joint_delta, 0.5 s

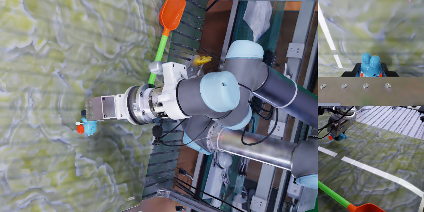R joints -15 -81 107 -110 -72 73, 524 74 45, 0 33 -95, -100 -1 0, 40. Camera 1079 -50 634, -81 10 -57, -58 -18 79

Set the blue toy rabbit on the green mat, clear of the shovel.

R509515502480501510460
